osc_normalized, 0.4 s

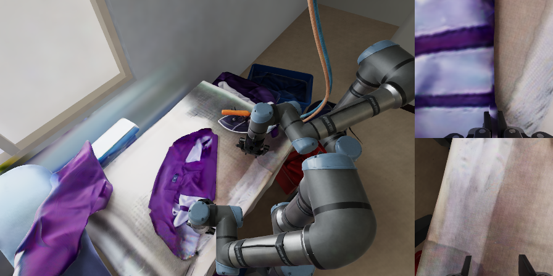R 360 -20 180, -3 0 -100, 97 24 -3, 49. L 365 381 23, 0 -1 -100, -96 -27 0, 9. Camera 208 532 1103, 34 -45 -83, -80 -60 -1

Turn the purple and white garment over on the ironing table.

[0.297, 0.149, -0.328, 0.001, -0.015, 0.087, -0.10, -0.095, 0.406, -0.003, -0.005, 0.006, -0.151, 0.99]
